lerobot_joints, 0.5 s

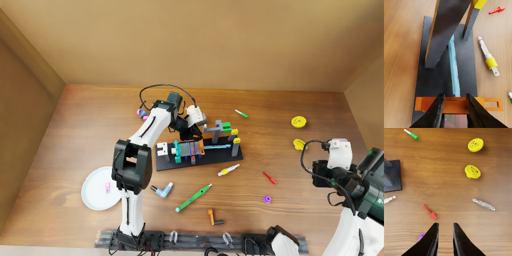R joints -35 60 80 -74 -17 -30, 219 -342 308, 62 -7 -78, -4 -100 6, 16. L joints -13 125 103 -60 47 57, 402 17 129, -8 -74 -67, -94 -16 30, 22. Camera 12 40 895, 49 1 -87, 3 -100 0
{"right_j1.pos": -35.4, "right_j2.pos": 59.8, "right_j3.pos": 79.7, "right_j4.pos": -74.5, "right_j5.pos": -16.7, "right_j6.pos": -29.6, "right_grip.pos": 17, "left_j1.pos": -13.1, "left_j2.pos": 124.7, "left_j3.pos": 102.7, "left_j4.pos": -60.0, "left_j5.pos": 46.7, "left_j6.pos": 56.5, "left_grip.pos": 23}

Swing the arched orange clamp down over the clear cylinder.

{"right_j1.pos": -35.4, "right_j2.pos": 60.0, "right_j3.pos": 79.9, "right_j4.pos": -74.5, "right_j5.pos": -16.7, "right_j6.pos": -29.6, "right_grip.pos": 18, "left_j1.pos": -11.4, "left_j2.pos": 123.5, "left_j3.pos": 100.2, "left_j4.pos": -61.7, "left_j5.pos": 47.5, "left_j6.pos": 58.9, "left_grip.pos": 10}
